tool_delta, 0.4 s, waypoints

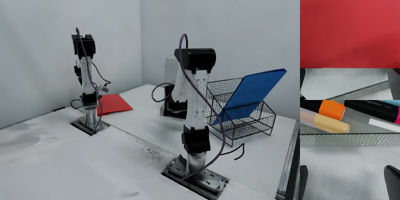R 154 462 954, 33 43 84, 93 0 -36, 83. L -373 496 1141, 26 96 14, 43 1 -90, 90. Camera 516, 0 37 93, 100 0 0

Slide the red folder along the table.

R500500500500500500501 L549496515503501482501
